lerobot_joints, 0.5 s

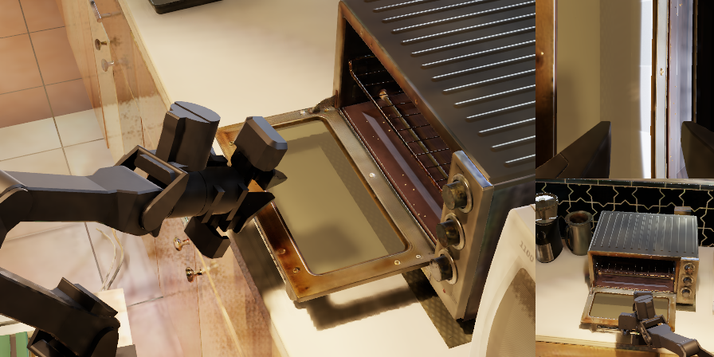R joints 37 58 21 9 9 -76, 273 174 131, 78 41 -46, 49 6 87, 29. Camera 73 -652 902, 17 73 -67, 97 -23 0
{"j1.pos": 37.3, "j2.pos": 58.1, "j3.pos": 20.8, "j4.pos": 9.4, "j5.pos": 8.7, "j6.pos": -75.5, "grip.pos": 34}

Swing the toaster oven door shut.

{"j1.pos": 48.5, "j2.pos": 51.9, "j3.pos": 12.4, "j4.pos": 7.4, "j5.pos": 17.2, "j6.pos": -68.7, "grip.pos": 34}
